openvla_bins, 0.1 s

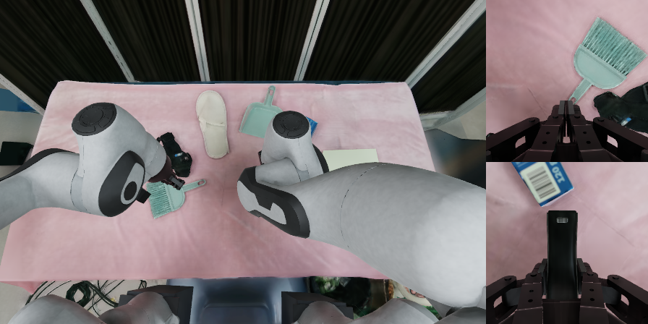R 87 46 801, -1 36 93, 54 79 -30, 27. L -186 53 702, 13 37 92, -82 -48 31, 1. Camera 856, 1 -38 -93

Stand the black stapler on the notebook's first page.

139 131 127 128 129 132 45 128 128 128 128 128 128 1
